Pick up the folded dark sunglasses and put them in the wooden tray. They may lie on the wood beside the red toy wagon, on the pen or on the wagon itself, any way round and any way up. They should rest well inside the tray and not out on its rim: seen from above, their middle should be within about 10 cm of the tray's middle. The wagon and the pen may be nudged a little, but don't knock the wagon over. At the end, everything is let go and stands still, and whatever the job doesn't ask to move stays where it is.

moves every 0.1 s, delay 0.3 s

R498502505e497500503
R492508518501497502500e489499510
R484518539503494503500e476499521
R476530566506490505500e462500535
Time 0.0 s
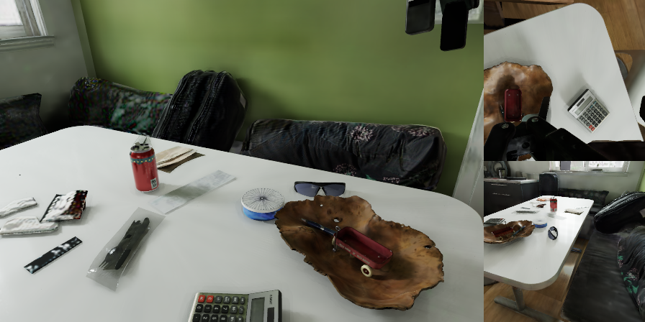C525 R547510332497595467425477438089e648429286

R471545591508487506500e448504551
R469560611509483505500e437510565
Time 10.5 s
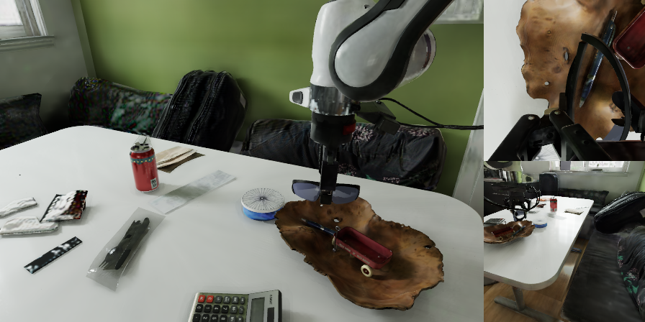C525 R539585388500600499477499403059e608446326

R502497500
hold
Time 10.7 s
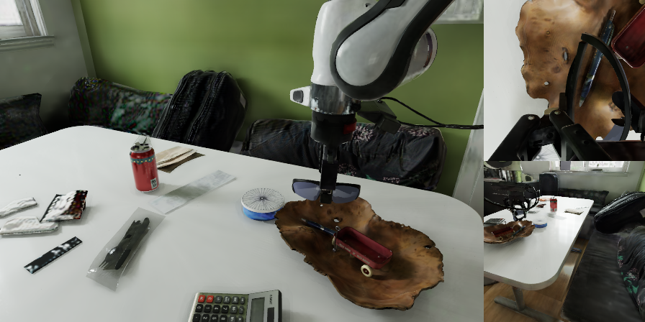C525 R539584388500600500476500403059e608445325

R501501501
R501502501
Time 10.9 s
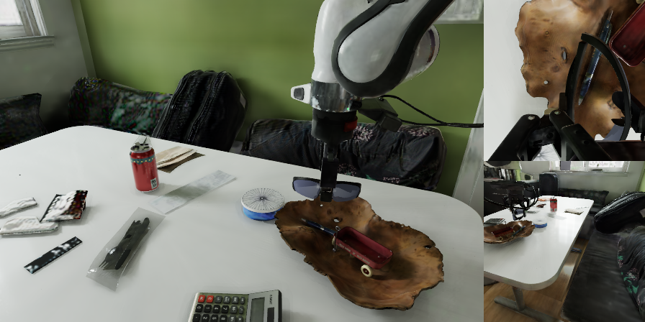C525 R539583387500600500475500403059e609445325

hold
hold
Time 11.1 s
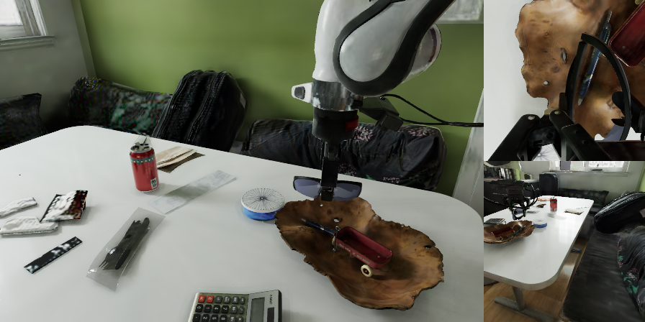C525 R540583387500600500475500403059e609444324

hold
hold
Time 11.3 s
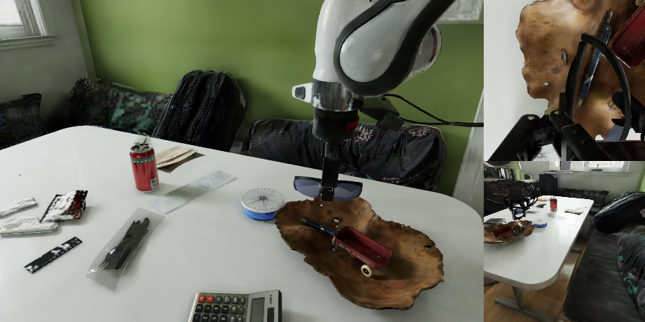C525 R540583387500600500475500403059e609444324

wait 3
R499511502
R499520503
R499529503
R498532504500499500490
R498527504
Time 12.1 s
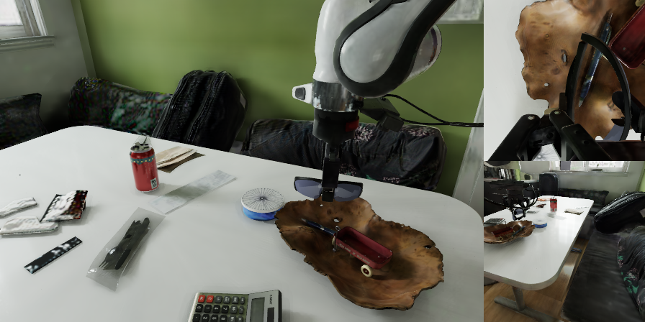C525 R540584387500600500475500403059e608445325

R497523505
R496518505
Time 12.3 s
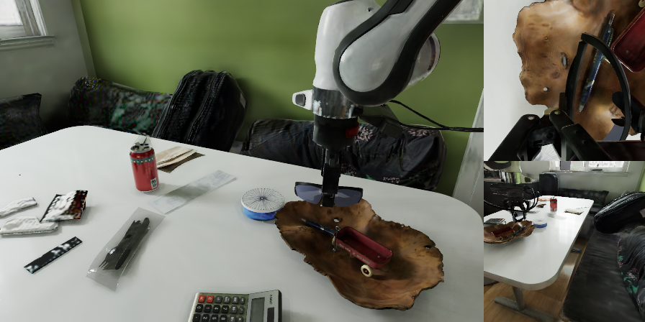C525 R541588387501600500475500403059e607447326

R495515506
R494511506
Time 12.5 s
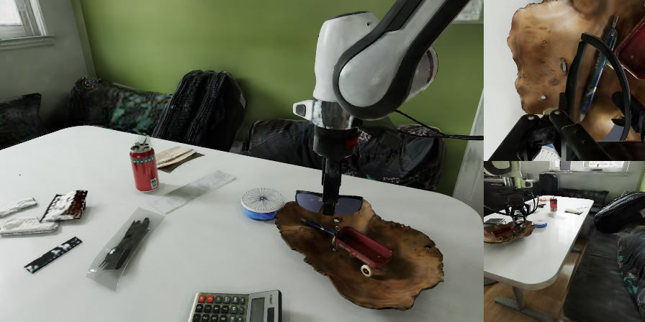C525 R541592387501600500475500403059e605448328

R494510506
R494510506
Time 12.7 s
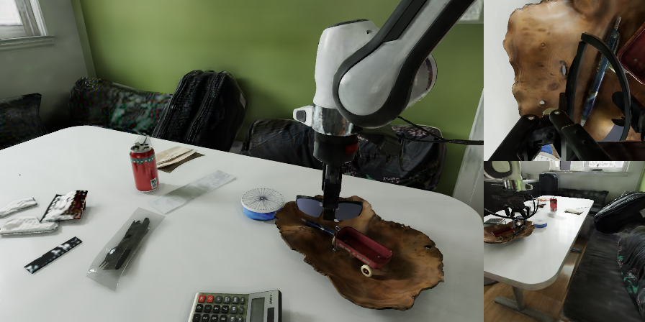C525 R541594387501600500475500403059e604449328

R494511506
R494511506
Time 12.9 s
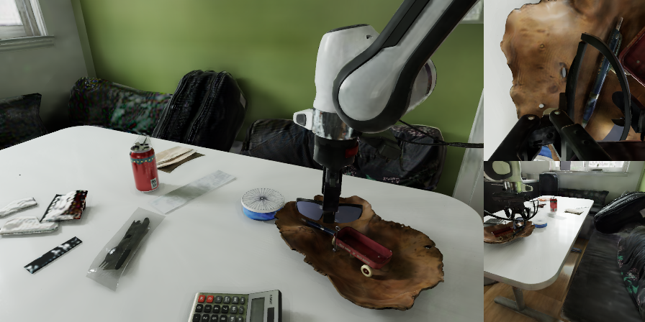C525 R541596387501600500475500403059e604450329

R494511506
R494509506
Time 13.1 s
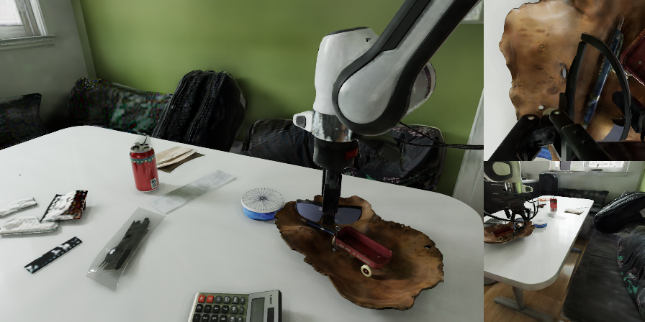C525 R541597387501600500475500403059e603450329

R494506506
R494504506
